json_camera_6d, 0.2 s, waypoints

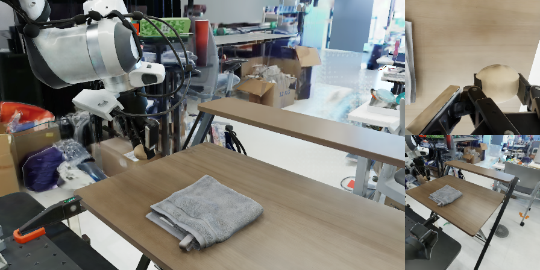R -140 39 832, 15 86 49, -72 -24 65, 44. Camera 400, 0 -94 -35
{"arm": {"position": [-0.140, 0.039, 0.832], "rotation": [-0.680, 0.444, -0.584, -0.719, -0.244, 0.651], "gripper": 0.044}}

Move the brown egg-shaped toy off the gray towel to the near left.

{"arm": {"position": [-0.188, 0.047, 0.798], "rotation": [-0.699, 0.426, -0.574, -0.700, -0.248, 0.670], "gripper": 0.004}}
